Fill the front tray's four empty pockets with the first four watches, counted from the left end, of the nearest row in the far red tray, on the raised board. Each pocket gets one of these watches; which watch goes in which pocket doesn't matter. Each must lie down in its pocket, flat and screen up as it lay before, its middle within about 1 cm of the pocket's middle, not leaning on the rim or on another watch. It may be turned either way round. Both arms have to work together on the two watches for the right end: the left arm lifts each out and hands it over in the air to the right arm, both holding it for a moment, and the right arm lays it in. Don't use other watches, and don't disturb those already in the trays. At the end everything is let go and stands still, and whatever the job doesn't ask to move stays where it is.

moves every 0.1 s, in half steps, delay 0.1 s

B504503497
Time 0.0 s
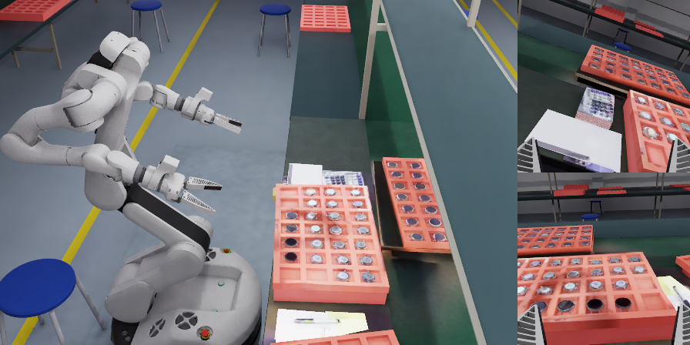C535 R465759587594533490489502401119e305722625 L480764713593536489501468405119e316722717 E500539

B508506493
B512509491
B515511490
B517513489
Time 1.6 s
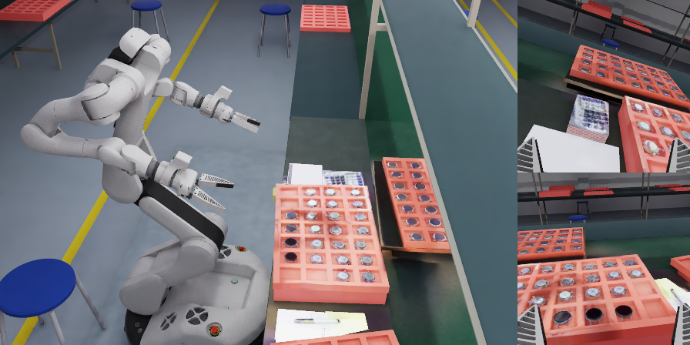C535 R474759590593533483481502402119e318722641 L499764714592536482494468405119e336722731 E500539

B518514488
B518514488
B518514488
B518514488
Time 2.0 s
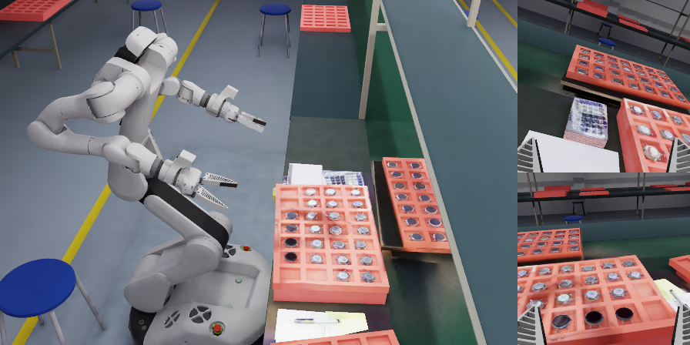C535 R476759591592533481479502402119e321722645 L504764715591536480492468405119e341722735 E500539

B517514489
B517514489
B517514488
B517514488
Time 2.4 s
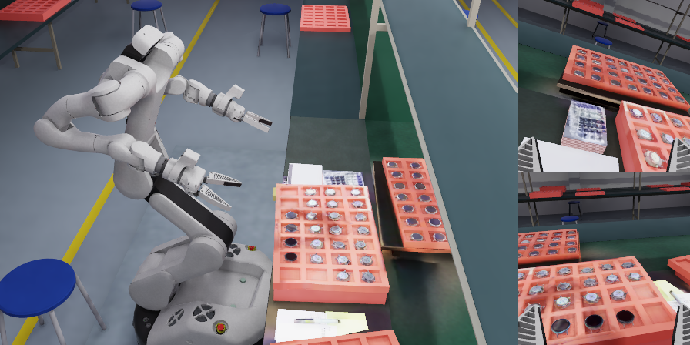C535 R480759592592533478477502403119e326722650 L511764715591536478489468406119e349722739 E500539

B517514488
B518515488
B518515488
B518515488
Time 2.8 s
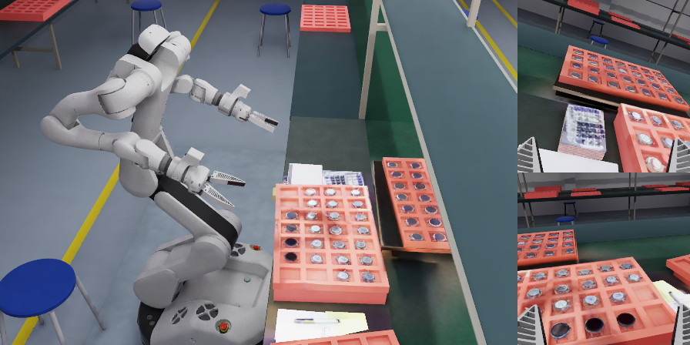C535 R482759592591533476474502403119e330722654 L516764715590536476487468406119e354722743 E500539

B518514489
B517514489
B517514488
B517514488
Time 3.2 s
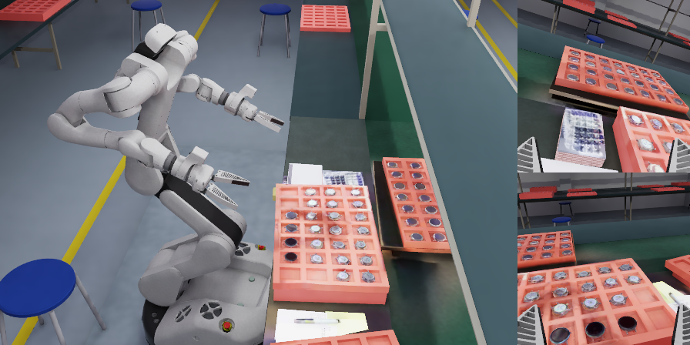C535 R486759593591533474472502404119e335722659 L522764715590536473485468406119e362722747 E500539

B517514488
B517514488
B517514488
B517514488
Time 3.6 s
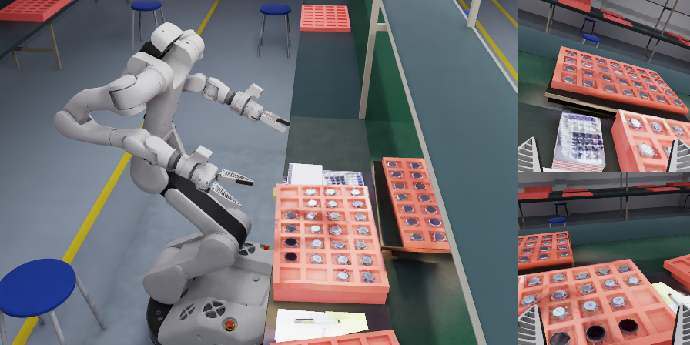C535 R489759594590533472470502405119e339722663 L528764714589536471482468407119e368722751 E500539

B517514489
B517514489
B517514489
B517514488
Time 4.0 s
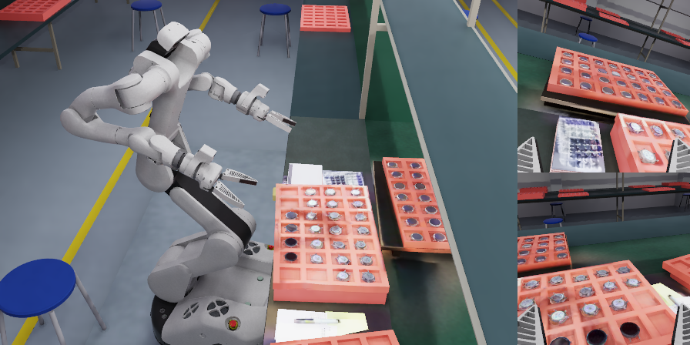C535 R492759595589533470467502405119e344722667 L534764714588536469480468407119e375722754 E500539

B517515488
B517515488
B517515488
B518514488
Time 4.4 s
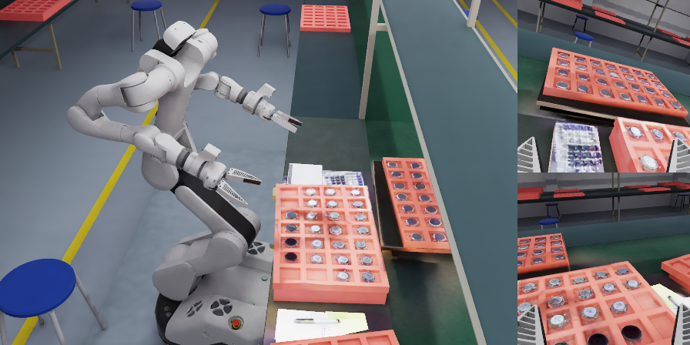C535 R494759595589533468465502406119e348722670 L539764714587536467478468408119e381722757 E500539

B518514488
B517514488
B517514488
B517514488
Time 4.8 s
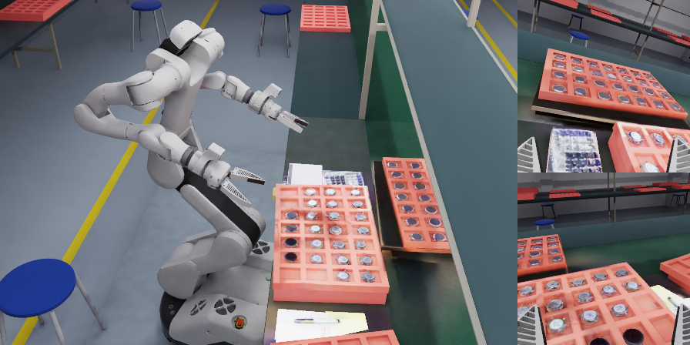C535 R497759595588533466463502407119e353722674 L545764713587536465476468408119e388722760 E500539

B517514488
B517515489
B517515489
B517515489
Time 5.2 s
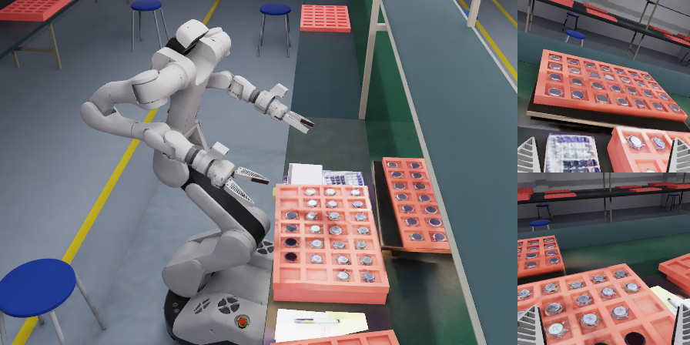C535 R500759596587533463461502408119e359722679 L551764712586536463473468409119e396722763 E500539

B517514488
B517514488
B517514488
B517514488
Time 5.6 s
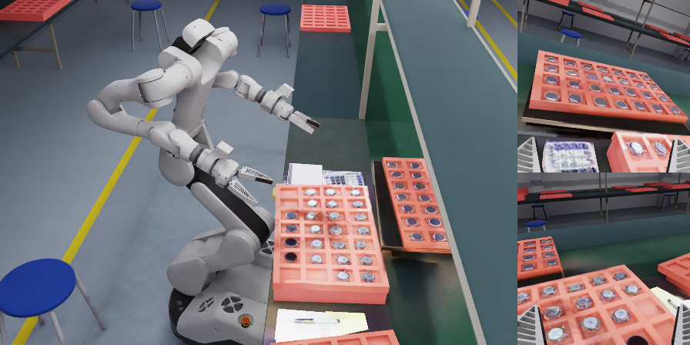C535 R504759596586533461459502409119e364722682 L557764711585536461471468410119e403722766 E500539

B517514488
B517514488
B517515488
B517515488
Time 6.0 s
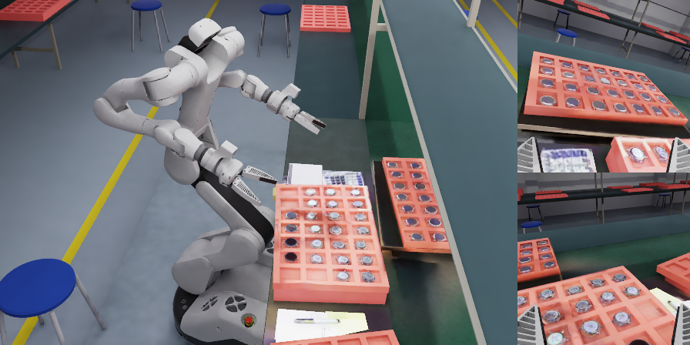C535 R506759597585533460457502410119e368722685 L562764710584536459469468410119e409722769 E500539

B517515488
B517515489
B517514489
B517514489
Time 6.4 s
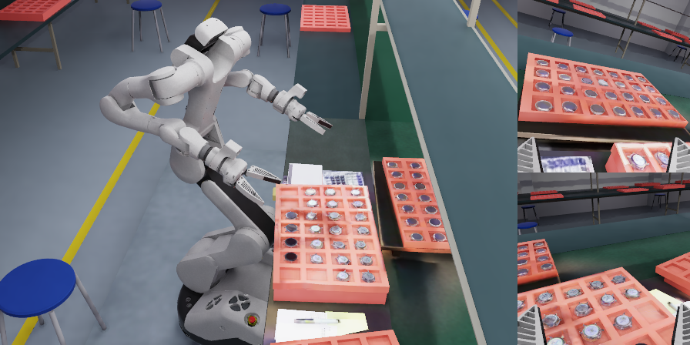C535 R510759597584533457454502411119e374722690 L569764709583536457467468411119e417722771 E500539

B517514488
B513511491
B508509495
B505506497
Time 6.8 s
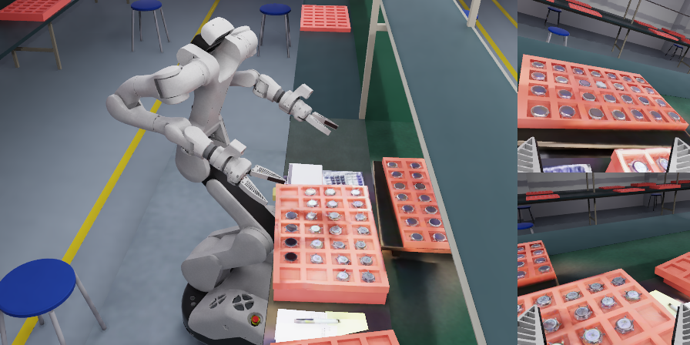C535 R512759597583533456452502412119e379722692 L574764708582536455465468412119e423722773 E500539

hold
hold
hold
E499587
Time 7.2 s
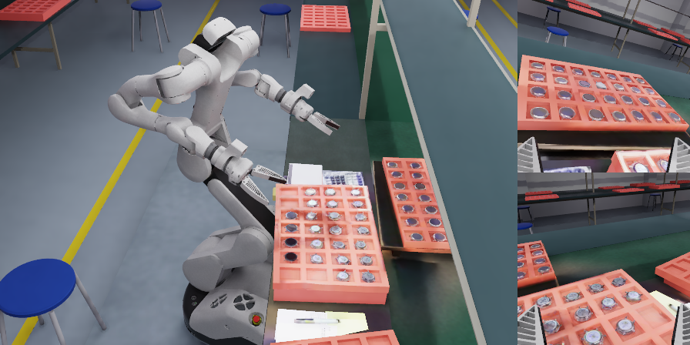C535 R513759597583533455452502412119e380722693 L575764708582536455465468412119e425722774 E500539

E499587
E500542
E500507
hold
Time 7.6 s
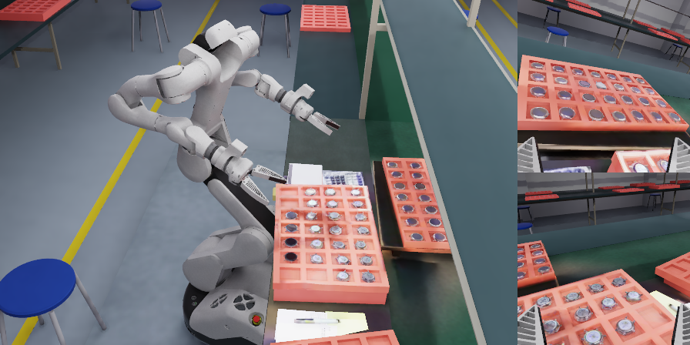C535 R513759597583533455452502412119e380722693 L575764708582536455465468412119e426723774 E500555

R512502493501500502495 L510504501503504501495
R524504486501498502495 L520508503505508502495
R556504469500496504492 L544512500511516503492e586584546
R581506456500494509492 L564516503516524505492e635612559
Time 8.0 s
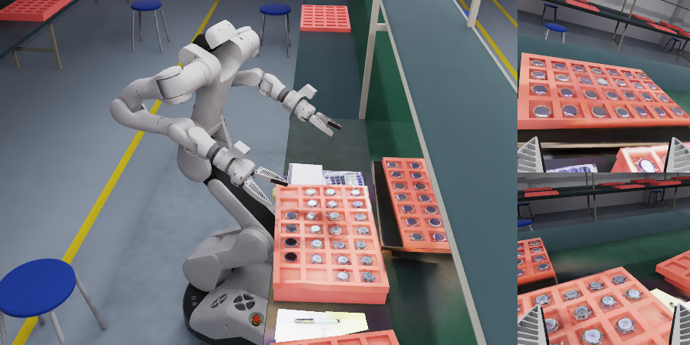C535 R516762595583536456453502412113e385730688 L578766710580539453462471412113e432728776 E500555

R607500442500494509492 L580520499521532504492
R622496431499494507492 L589520498522534506492
R624496435498492508492 L593518502524534505492
R621496441499492510492 L595518506525534504492e702488588
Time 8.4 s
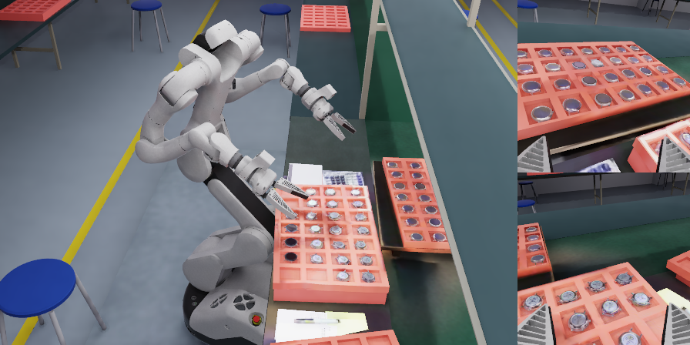C535 R535767585581544461456499410099e409757666 L593772712566550444446481418099e463745789 E500555

R602496472500492512492 L594522511525532504492e685442591
R584494494500492512492 L593526519528532505492
R560498508499490507492 L592526517526532506492
R524500502503492521492e515464303 L562508516517518502492
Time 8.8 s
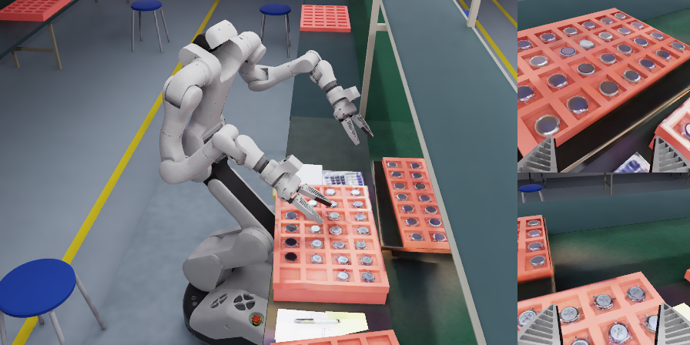C535 R554768582580550466463498407087e430764644 L609779713549563440428490431086e499736804 E500555

R512500498504490535492e541434268 L565506518516518500492e590412521
R513504511505482550492e526344173 L572520514521526504492e614386511
R515506522507474565492e538250125 L593520526525528504492
R500512525508474578492e572184128 L580506519523526501492
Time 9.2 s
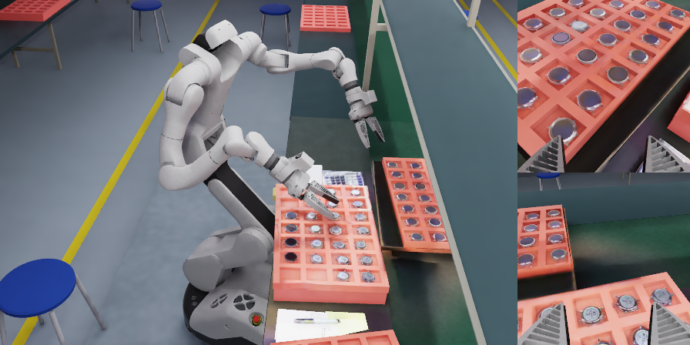C535 R563768591580555477473498404074e434759622 L621785715535573441417494444073e521718807 E500555

R472528495506482596492e610148166 L570490518520522498492
R440538447500494606492e639136230 L555488508512514498492
R425534400496506610492e657134298 L554484506506508494492
R426520381492512612492e678162367 L549510493502504496492e533516472
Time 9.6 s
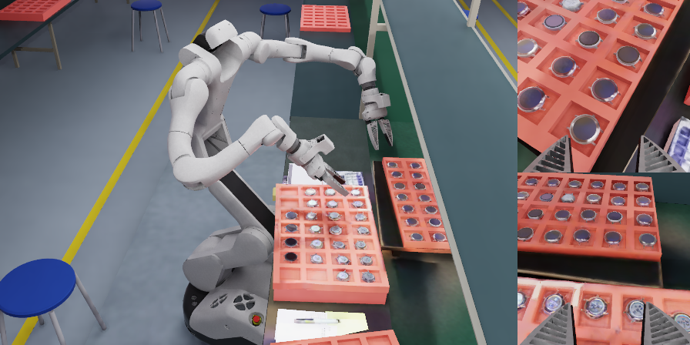C535 R573772620570572503506498400061e449738592 L630789718525581446410498456059e537704801 E500555

R436502387491510609492e699190429 L551532485501500497492e531538466
R456478398488506601494e710220484 L535522473496500498492
R479456422488498592500e719252541 L521510476496500498492
R503434441486496572500e695252571 L509506488499500498495
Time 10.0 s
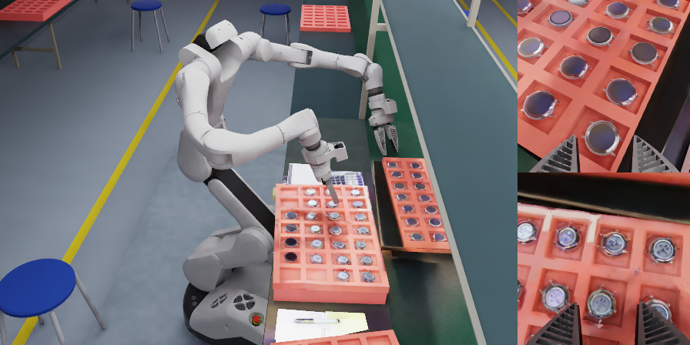C535 R565784622531595509513505401051e472712583 L637795716525581447410500457046e543708796 E500555

R521426468488492553500e665260597 L507500496
R535422473489494529500e614302592 L507496501
R535434473488496516500e576356581 L505496502
R530446476490498506500e542410554 L505498502
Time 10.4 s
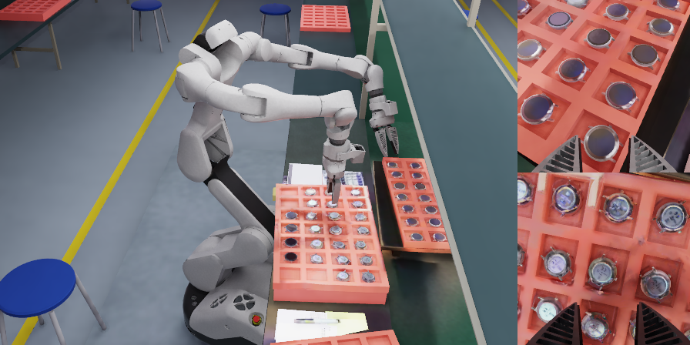C535 R563781621500600508516508402050e495684593 L637796714525581447410500457043e543709795 E500555

R525460488493498499500e518458527 L505498502
R508484493
R499496494
R497498495
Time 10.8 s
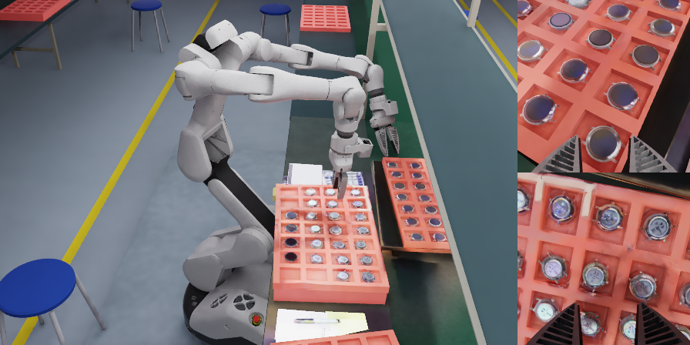C535 R567775619499600505517505402050e501674600 L638795715525581447410500457043e543709795 E500555

R497498495
R497498495
hold
hold
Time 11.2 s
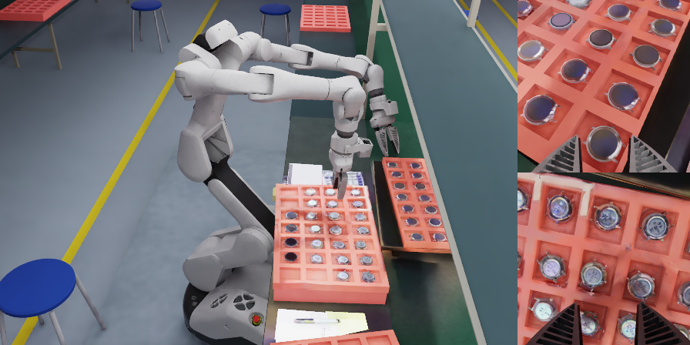C535 R567775619499600505517505402050e500674600 L638795715525581447410500457043e543709795 E500555

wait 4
L499504498497494499500
L501508497496490498500
L492522493493484499500
L491528492490478499500
L483536491491478500500
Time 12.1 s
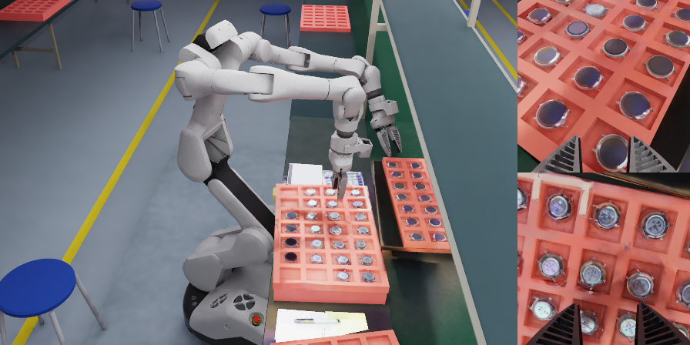C535 R567775618499600504517505402050e500674599 L641795714532578446413502450043e541712797 E500555

L481536490493478499500
L485530490494484501500
L484530488495492503500
L496524489
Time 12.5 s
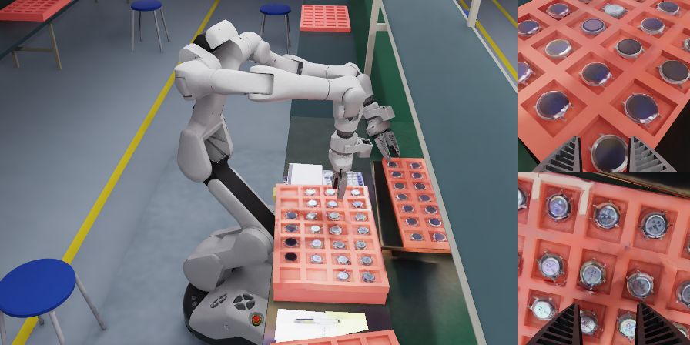C535 R567775618499600504517505402050e500674599 L640800713543574448422501437043e534722797 E500555

L500522488
L506516490
L508510493
L511504499
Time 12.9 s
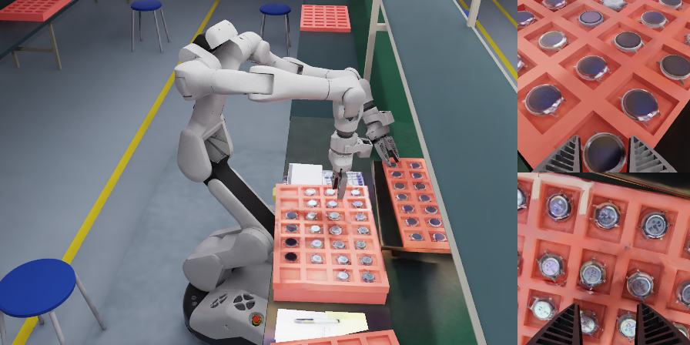C535 R567775618499600504517505402050e500674599 L640805711542574448422500437043e534725796 E500555

L512500505
L509498504
L505498502
L499500498
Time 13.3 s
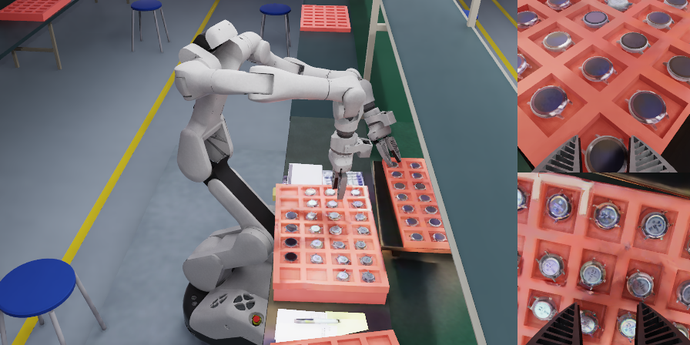C535 R567775618499600504517505402050e500674599 L642805711543574448423500437043e535725795 E500555

L493500495
L493502495
L495506498
L496506500
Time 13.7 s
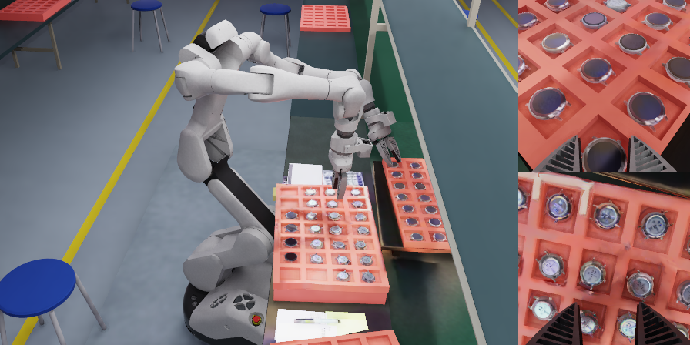C535 R567775618499600504517505402050e500674599 L642805711543573447423500437043e535725795 E500555

L496504500
L497504502
L497504502
hold
hold
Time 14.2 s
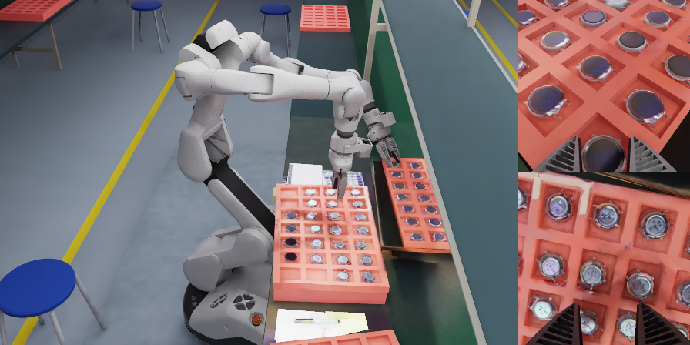C535 R567775618499600504517505402050e500674599 L642806711543574448423500437043e535725795 E500555

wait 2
L500500500500500500495
L500500500500500500495
L499500498500500500492
L499500498500500500495
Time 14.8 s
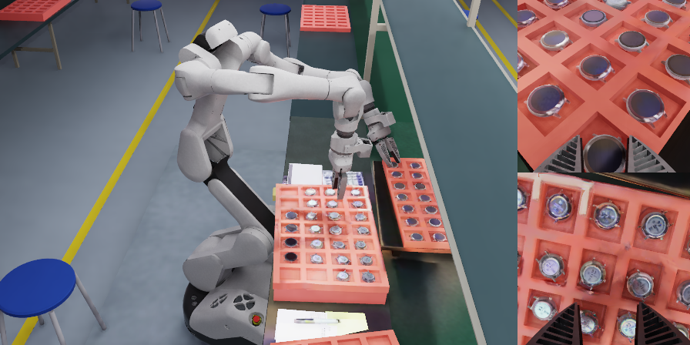C535 R567775618499600504517505402050e500674599 L642806711543574448423500437040e535725795 E500555

L500500500500500500495
L500500500500500500506
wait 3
L500486500
L500472500
L497450499
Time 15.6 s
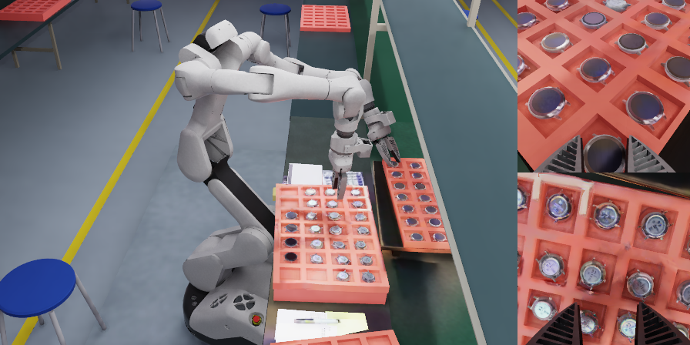C535 R567775618499600504517505402050e500674599 L642804711543574448423500437039e534725795 E500555

L495432498
L483444491
L472464484501502502500
L444488470501508502500
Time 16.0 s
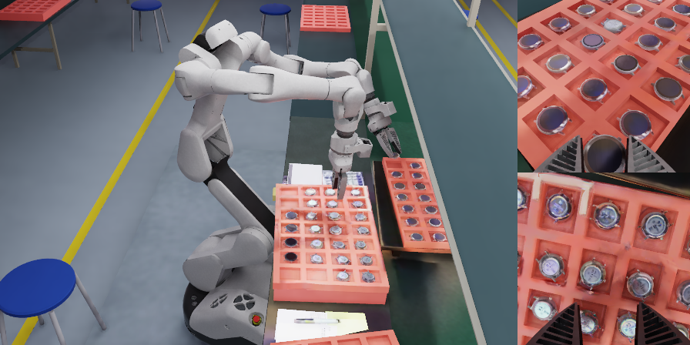C535 R567775618499600504517505402050e500674599 L641793710543573447423500437039e534722797 E500555

L424496460500510500500
L398504445501512502500
L382506438502514503500
L376506435501514502500
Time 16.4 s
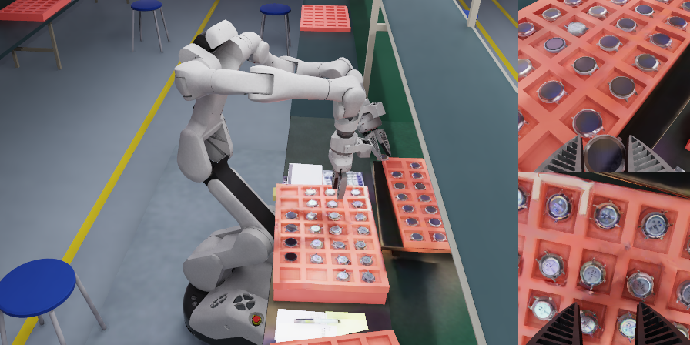C535 R567775618499600504517505402050e500674599 L624791700539574445418501443039e529725799 E500555

L378504436501514502500e469516511
L376504435499514503500e476512507
L381504441501514502500
L378504438501514502500
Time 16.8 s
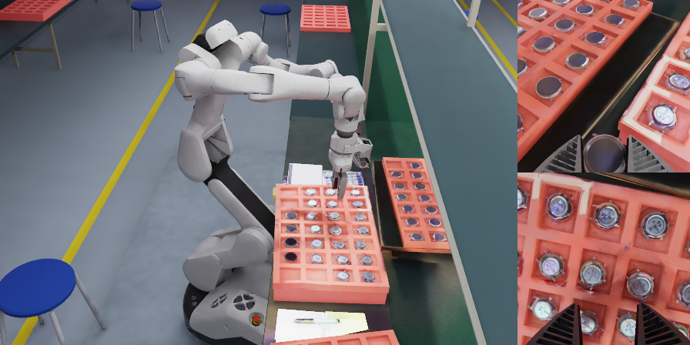C535 R567775618499600504517505402050e500674599 L601791687534574441413500451039e524729800 E500555

L380500435501514502500
L380498435499514503500e494524485
L385494434498514501500e503516485
L389496439501514497500
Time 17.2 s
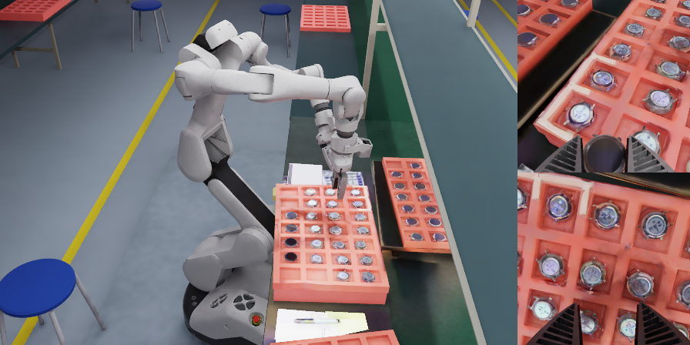C535 R567775619499600504517505402050e500674599 L578791675527574438409499459039e521735797 E500555

L387496435502514499500
L392492435499514498500
L403488438500514496500
L399490440499514498500e540516452
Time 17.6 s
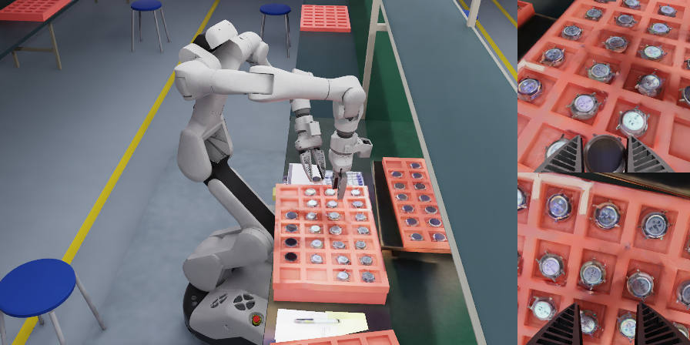C535 R567775619499600504517505402050e500674599 L551792660520574436405499469039e524739790 E500555

L416488442498512497500e537520444
L435488450498510497500
L451486459497508499500
L465500471e527498475
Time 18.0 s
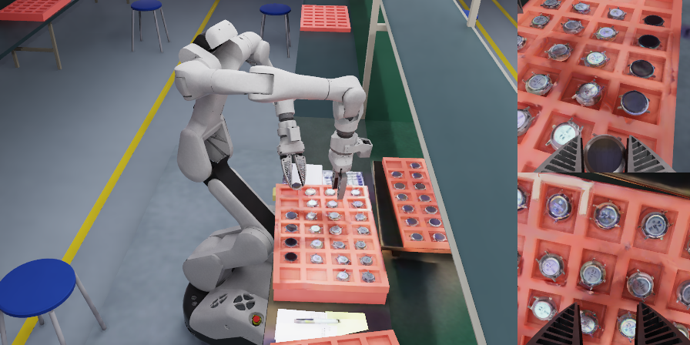C535 R567775619499600504517505402050e500674599 L534791651516574435403499476039e529744782 E500555

L475514480499504498500e531484489
L500520491
L498522497
L497514499e517484502
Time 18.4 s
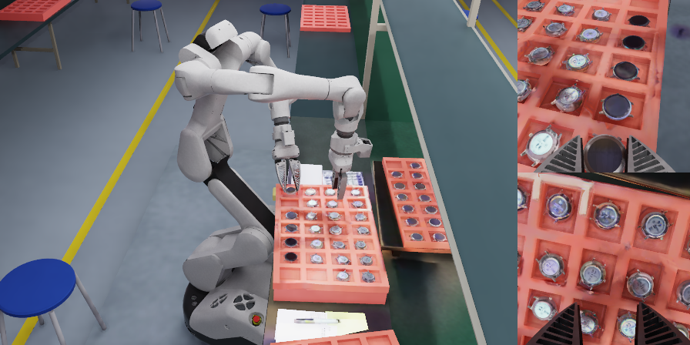C535 R567775619499600504517505402050e500674599 L529793647514574434402500479039e532743779 E500555

L496506500e518486499
L506498499
L504500500
hold
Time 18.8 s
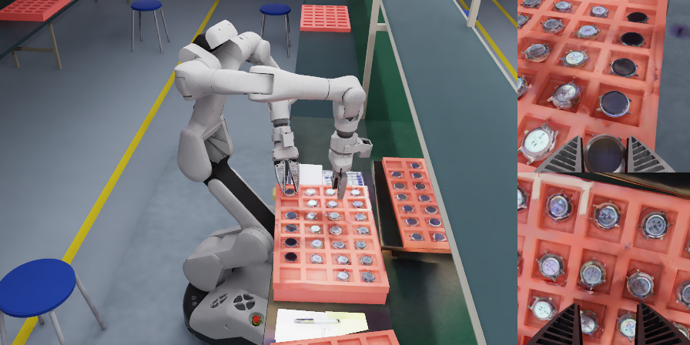C535 R567775619499600504517505402050e500674599 L528795647514574434402500479039e534741780 E500555

hold
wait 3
L502514495
L503528489
L501534490
